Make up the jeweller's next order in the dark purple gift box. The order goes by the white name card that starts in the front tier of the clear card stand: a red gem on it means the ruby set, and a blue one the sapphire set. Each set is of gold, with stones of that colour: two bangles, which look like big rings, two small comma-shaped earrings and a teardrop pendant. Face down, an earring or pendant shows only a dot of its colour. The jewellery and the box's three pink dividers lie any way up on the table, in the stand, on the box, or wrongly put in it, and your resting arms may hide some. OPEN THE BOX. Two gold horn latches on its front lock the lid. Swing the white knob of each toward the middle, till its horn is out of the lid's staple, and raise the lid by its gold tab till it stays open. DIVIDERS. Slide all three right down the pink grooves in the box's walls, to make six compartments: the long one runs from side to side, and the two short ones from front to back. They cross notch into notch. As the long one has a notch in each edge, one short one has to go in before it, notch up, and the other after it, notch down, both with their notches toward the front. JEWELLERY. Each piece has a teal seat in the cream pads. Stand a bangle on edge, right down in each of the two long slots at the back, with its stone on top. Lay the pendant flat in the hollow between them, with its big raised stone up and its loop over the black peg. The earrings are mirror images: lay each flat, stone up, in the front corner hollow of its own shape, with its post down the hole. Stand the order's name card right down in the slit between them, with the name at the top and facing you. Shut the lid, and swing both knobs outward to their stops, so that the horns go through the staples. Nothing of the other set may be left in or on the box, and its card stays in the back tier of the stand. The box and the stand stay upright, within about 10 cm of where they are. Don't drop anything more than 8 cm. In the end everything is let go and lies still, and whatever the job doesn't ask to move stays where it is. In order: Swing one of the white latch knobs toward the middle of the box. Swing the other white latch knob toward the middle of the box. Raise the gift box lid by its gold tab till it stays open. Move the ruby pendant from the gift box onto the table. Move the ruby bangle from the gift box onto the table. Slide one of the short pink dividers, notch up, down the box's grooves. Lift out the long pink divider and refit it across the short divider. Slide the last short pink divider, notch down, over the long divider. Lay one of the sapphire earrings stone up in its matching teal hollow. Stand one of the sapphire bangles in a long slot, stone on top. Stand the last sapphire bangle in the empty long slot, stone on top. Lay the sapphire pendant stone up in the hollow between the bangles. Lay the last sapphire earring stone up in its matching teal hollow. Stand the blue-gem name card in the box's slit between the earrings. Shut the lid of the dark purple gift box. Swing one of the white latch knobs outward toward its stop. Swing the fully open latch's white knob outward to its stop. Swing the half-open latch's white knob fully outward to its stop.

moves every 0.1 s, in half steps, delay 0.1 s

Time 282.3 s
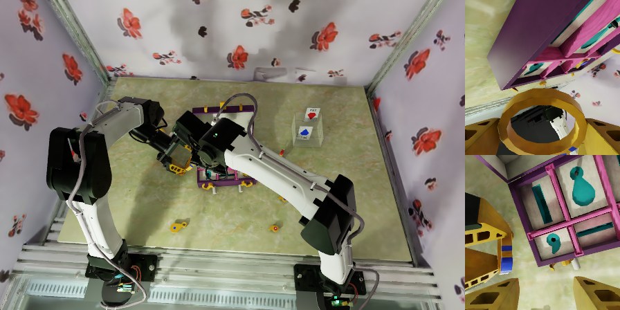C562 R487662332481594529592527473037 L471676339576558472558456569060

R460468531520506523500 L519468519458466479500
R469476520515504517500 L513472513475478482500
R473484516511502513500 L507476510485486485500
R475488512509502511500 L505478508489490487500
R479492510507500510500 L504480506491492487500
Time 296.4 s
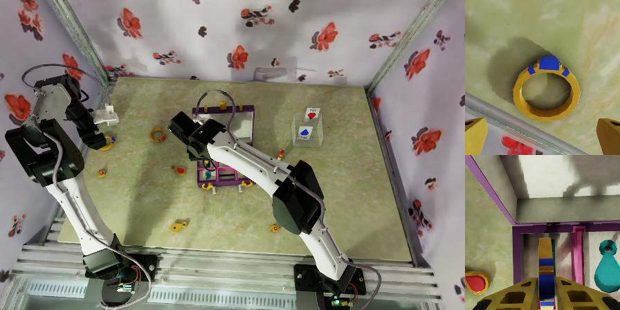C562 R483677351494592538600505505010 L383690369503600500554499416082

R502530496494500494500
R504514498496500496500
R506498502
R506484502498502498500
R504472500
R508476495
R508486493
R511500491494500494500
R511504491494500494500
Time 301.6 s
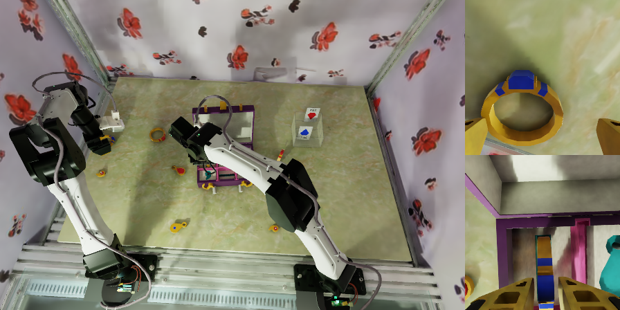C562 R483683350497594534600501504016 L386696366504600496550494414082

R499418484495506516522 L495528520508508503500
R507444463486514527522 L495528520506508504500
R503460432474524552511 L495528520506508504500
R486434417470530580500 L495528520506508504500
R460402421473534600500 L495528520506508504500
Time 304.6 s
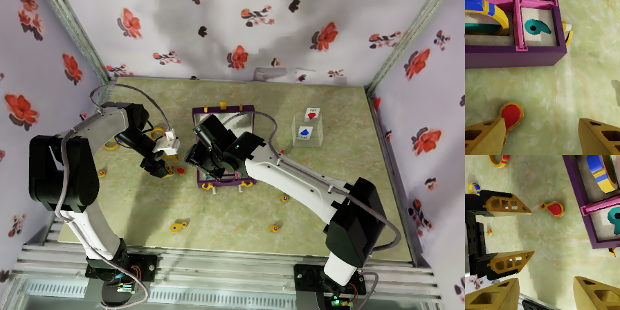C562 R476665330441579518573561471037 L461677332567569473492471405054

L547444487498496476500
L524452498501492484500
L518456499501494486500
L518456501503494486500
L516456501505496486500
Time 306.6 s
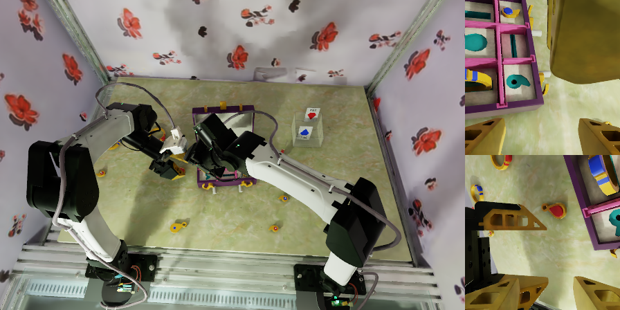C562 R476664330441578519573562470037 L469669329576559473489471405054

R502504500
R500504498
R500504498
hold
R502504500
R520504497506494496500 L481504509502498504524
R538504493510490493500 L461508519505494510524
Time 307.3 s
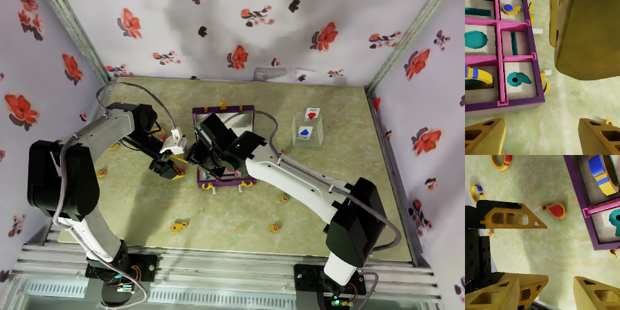C562 R476664330441578519573562471037 L469669329575560473489471405060

R583506484523474486500 L416518538508488522512
R627496479535464484500 L382526554510486533500
R659472481549454485500 L354534564513484543500
R661458483557444488500 L344540565511486549500
R659466479559438486500 L340542561510486553500
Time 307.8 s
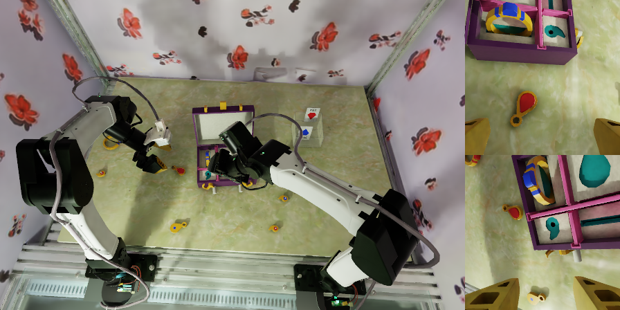C562 R497669327448583520583555488037 L450673340567573485505475403077

R656482473559434482500 L336544562506484556500
R654490467559434480500 L334544560504482556500
R654494461559432478500 L332544562504480558500
R653494457558432474500 L330544564502478558500
R651500449558432470500 L328542568502474560500
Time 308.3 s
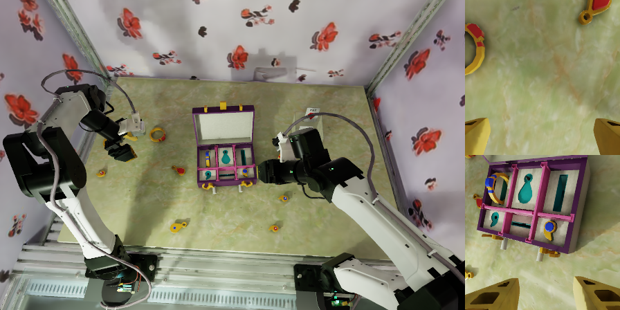C562 R531664327450580534586541530037 L420681354542591495525483405077

R642506444554432468500 L331540572502472560500
R632512439552432468500 L331538572502470560500
R590510442542438475500 L362532560504476550500
R548510444533444482500 L391524546503480540500
R503504454519454491500 L432514527502488526500
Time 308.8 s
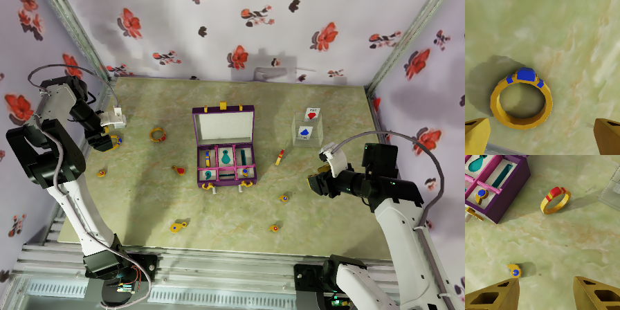C562 R563663325457577547580510559037 L393689366513599498543493410077

R483502461512468499500 L457506519503494518500
R480502467504480504500 L473504510503496512500
R482502469500488506500 L478504506503496510500
R484502471498492506500 L480504507505496508500
R484502471497494508500 L482504507505496508500
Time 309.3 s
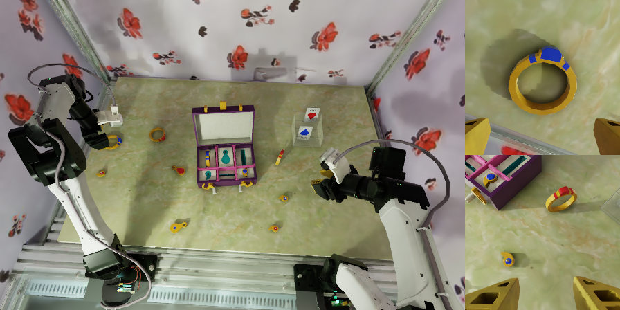C562 R563662322454576546571500570037 L388690368506600498546495411077

R486502477496496506500 L484504507504498506500
R491502485496498506500 L486504507504498506500
R495502492 L492504505
R498502496 L496504502
hold
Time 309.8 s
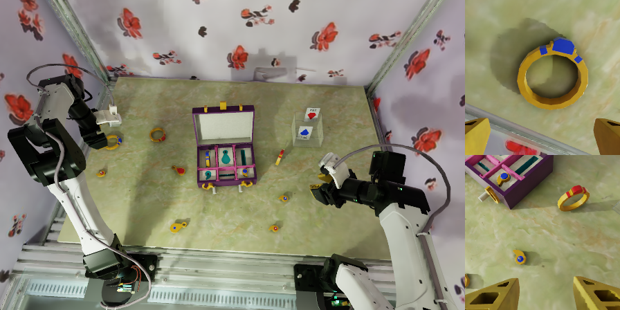C562 R561663319450575544569504572037 L386690369502600499547498412077

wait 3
L502496500
L502496500
L502496500
L502496500
L502496500
L502496500
L502496500
L502496500
L502496500
L502496500
hold
R480500503494502502500 L508500501500506498500
R462498507488506505500 L516504503500512500500
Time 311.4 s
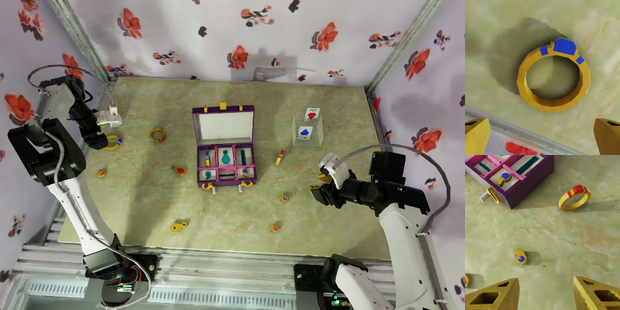C562 R561663319450575544569505572037 L385691369502600499547498412077

R417498514475516512500 L526512502500524500500
R388494526463530517500 L532522504500536500500
R366492537455544519500 L533524510504542500500
R363488552449560520500 L529520516508542501500
R360480568451570519500 L517516519508532501500
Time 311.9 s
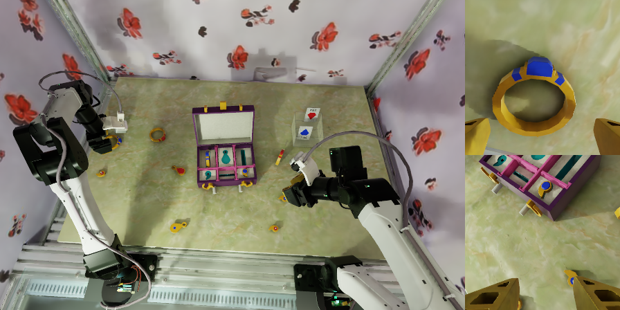C562 R539666316444579526570528566037 L390696367504600495536494407077

R357472574455576519500 L509512519510522503500
R351472575459578519500 L505506520510516503500
R345474573459578519500 L505508514508512501500
R341476571461576521500 L505506514506510502500
R338476567461576523500 L507506514504510502500
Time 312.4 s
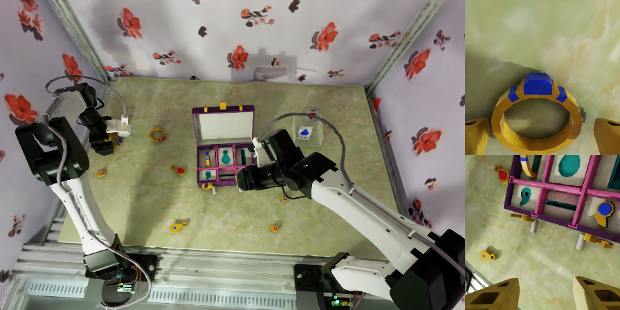C562 R509666321445582515582551526037 L391699367503600497528496404077

R340478563461574523500 L507506512504508500500
R342478559463570523500 L507506510504508500500
R375484551471558518500 L507506508502508500500
R411490542479548514500 L506506506502506500500
R454494531490534507500 L506506506502506500476
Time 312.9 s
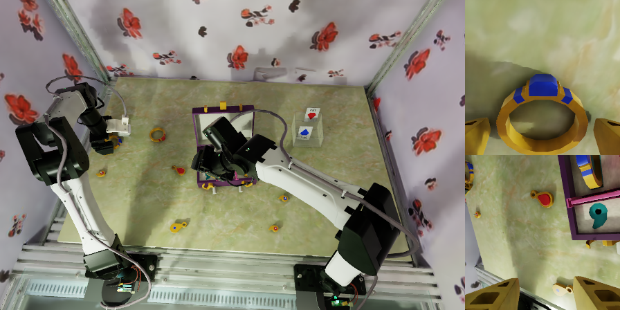C562 R480665326441579513577561482037 L391699368502600498526498404077

R476496528498522502500 L506504504500504500476
R483500521504514500500 L506504496498502498488
R485500521506508500500 L504504496498500498495
R485500521508506497500 L504504496498498498495
R485500519508506497500 L504504496498498498495
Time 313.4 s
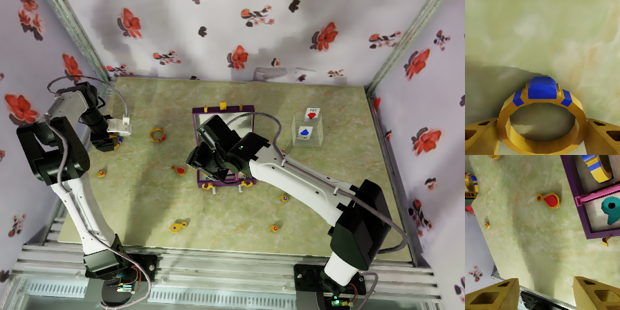C562 R478665327440579514573561470037 L391699369501600500524500403060

R487500517508504497500 L504504496498498498505
R491502511506502500500 L504504496
R495498508 L504496496
R495496508 L504486496
R496496506 L506468496
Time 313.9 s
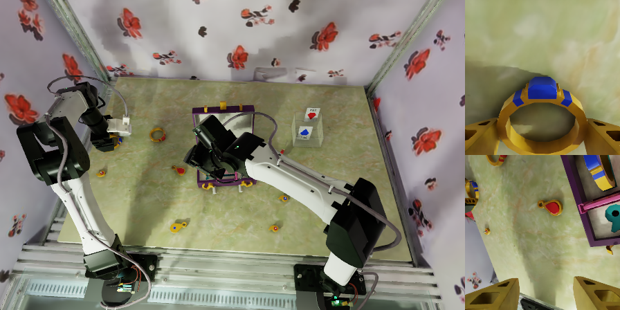C562 R476665329442579518574561471037 L391699369501600500524500403060

R496496504 L510450493498500496500
R498498502 L535442482497502488500
L554434474501504480500
L591428456502508468500
L620424437501512456500
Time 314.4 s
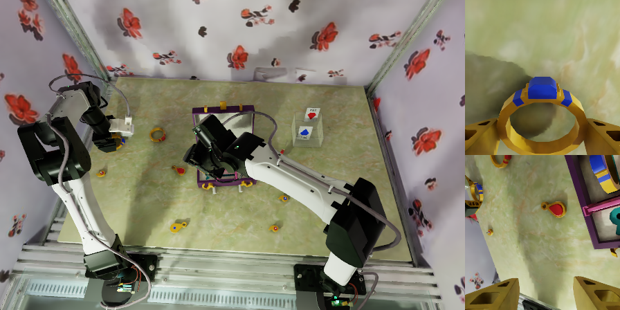C562 R476665330441578519573562471037 L397696366507600497522495402060

L639424428500514450500
L647428430498514446500
L649432427496512444500
L649434427494512442500
L649432425490510443500
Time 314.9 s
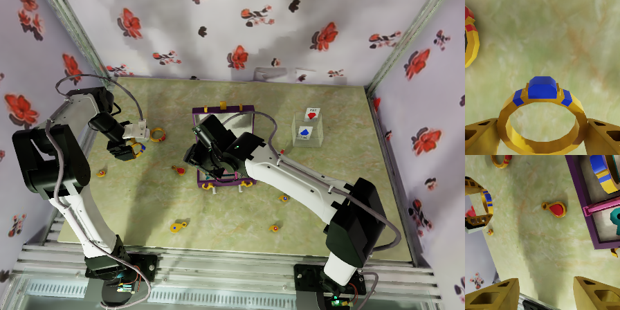C562 R476665330441578519573562471037 L423687352534594492510488401060

L649430425488510443500
L649428425486508443500
L649426423482504443500
L641426428480502445500
L636426432478498447500
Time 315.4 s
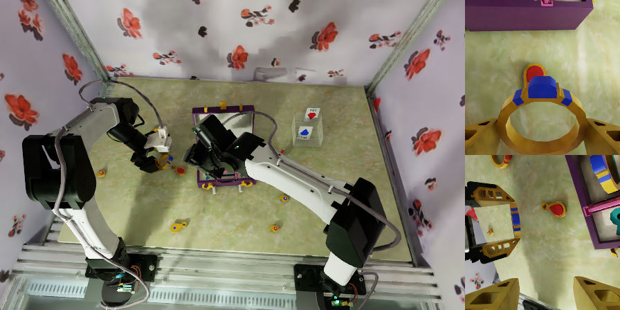C562 R476665330441578519573562471037 L451679338559578480494479402060

L605434449479496455500
L578440464484494465500
L543450487490492477500
L526454494495490480500
L522454498499492482500
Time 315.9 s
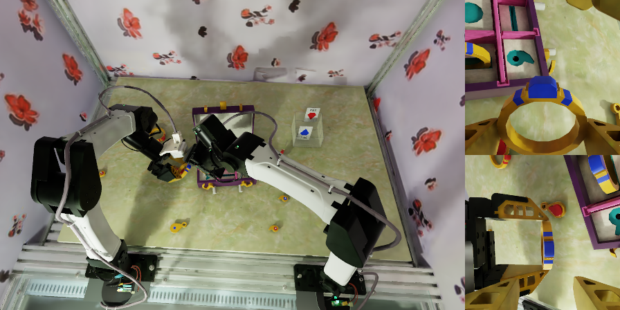C562 R476665330441579519573562471037 L466675329570566471488471405060

L522456498499494482500
L520454503501494484500
L520454503503494484500
L520454503503494484500
L520456503503496484500
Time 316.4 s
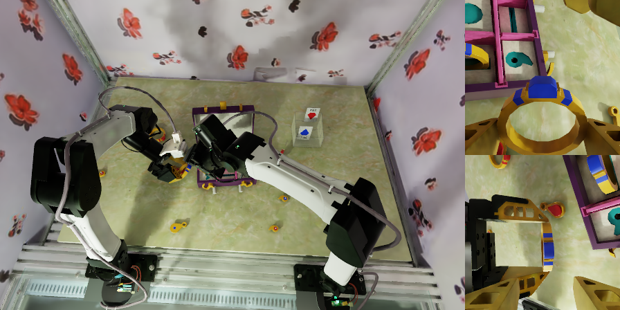C562 R476665330441579519573562471037 L466675329571565471489469405060

L520460501501496486500
L512470501501498490500
L502480504
L498490504
L496494504
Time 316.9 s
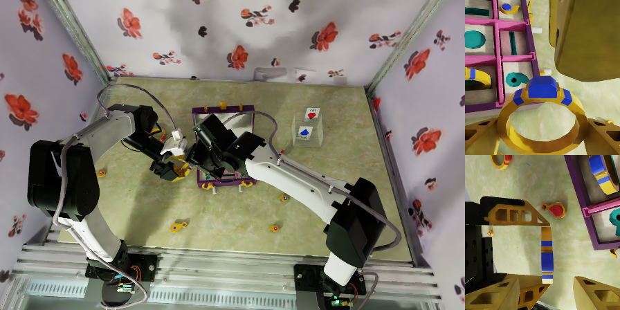C562 R476664330441578519573562471037 L469670329575559472488471405060

L496496502
L496498502
hold
hold
L496504500
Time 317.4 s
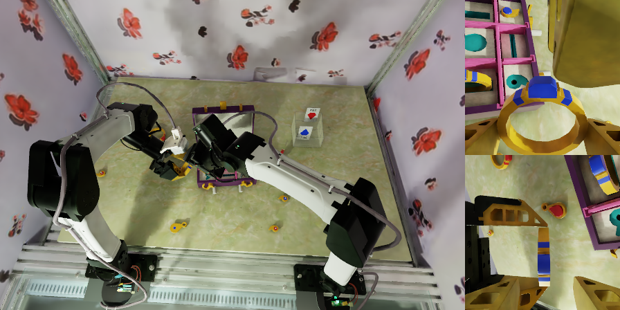C562 R476664330441578519573562471037 L469669329576559472488471405060

L496504500
L496504500
L496504500
L498504500
L498504500
L498504500
L498504500
R498502498502504498500 L498504500
R494500496504506496500 L498504500
R490508501504506498500 L498504500
R488514507504508498500 L498504500
R489522519502508498500
R487530521502508498500
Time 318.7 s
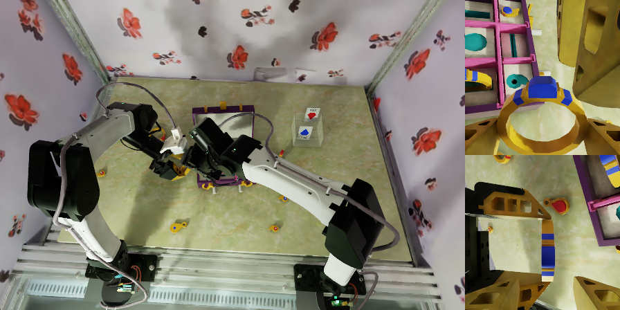C562 R474665329441578519574562473037 L469669329575560472488471405060

R487524519502508498500
R489514517502508500500
R493502513504508502500
R495496512504508502500
R499496512502508502500
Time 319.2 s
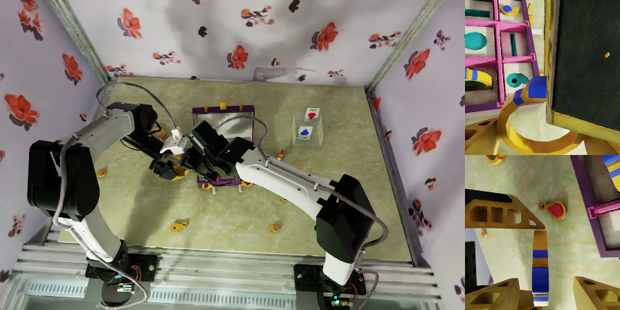C562 R472670330442579519574561472037 L469669329575560472488471405060

R501498510502508500500
R503498510502506500500
R503498510502506500500
R501498508502506500470
R500498506500504500470
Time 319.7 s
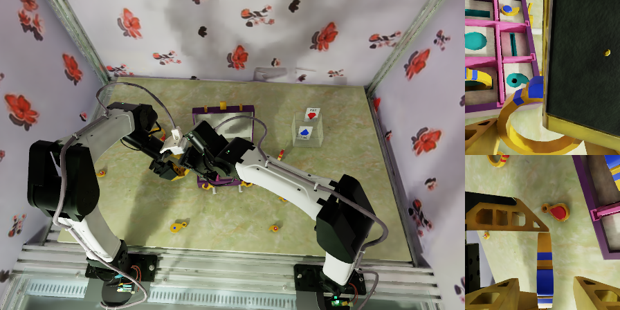C562 R472669331442579521573562472030 L469669329575560472488471405060

R500500504500502500486
hold
hold
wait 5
L500500500498500500523
L500500500498500500523
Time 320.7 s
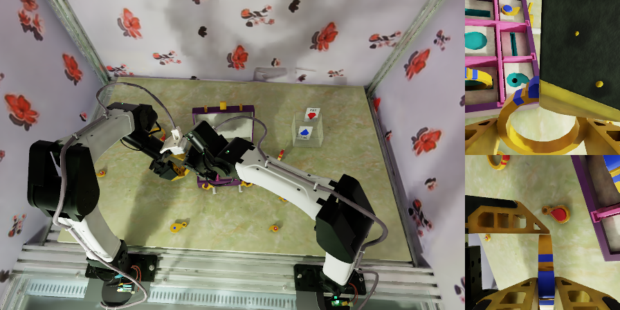C562 R472670331442579521573562471010 L469669329575560472488471405064

L500500500500500500513
R500492500
R500492500
R500492498
R498492498
R498492498
R500492498 L488492505
R500492498 L479484510500498500500
R506498500 L461470511
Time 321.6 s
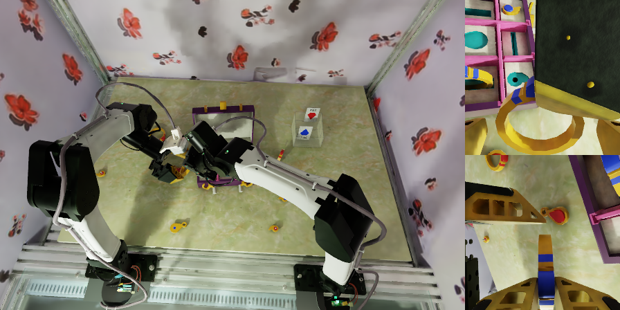C562 R472670331443579522573561471010 L468669329575560473489471405082

R514502501500502500500 L451458509502504502500
R534498506505500492500 L446466478509522513500
R557494512511498485500 L446482442514540525500
R601478533522492464500 L440496392521564543500
R638460550532486448500 L430494365532580554500
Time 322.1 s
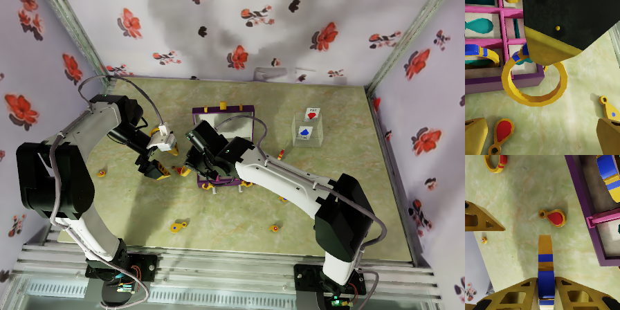C562 R474670332445580523575560473010 L459666329570566473485476404082

R665460563535478431500 L423498345536592560488
R673464566537472423500 L421506347537598564488
R670492556528468418500 L443532370537596566494
R666520547520466416500 L466550392539594567500
R626536529513470433500 L505570423550588561500
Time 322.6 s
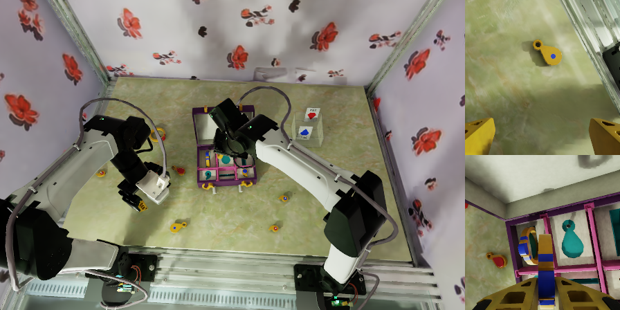C562 R501665347474590534595531491010 L449668299523591466441486421070

R592546520506476449500 L531580458566578550500
R556550504502484466500 L551582482578564529500
R538550495498490476500 L564580498585552510500
R528540498499494484500 L559558514574534495500
R522528502501498488500 L556536524559520486500
